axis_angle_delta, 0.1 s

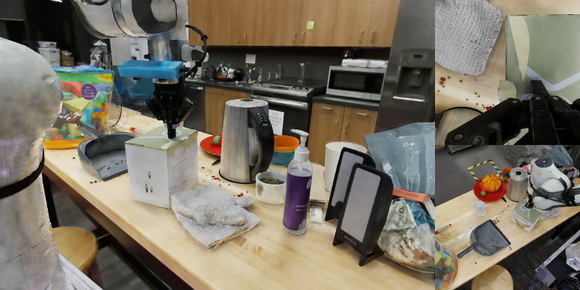R 386 68 166, -2 1 -100, -19 98 1, 0. Camera -91 -407 364, 77 55 -33, 58 -82 0

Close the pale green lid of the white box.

position: 0.4 -0.4 0.7; rotation: -0.23 -0.39 0.89 2.3; gripper: 0.0
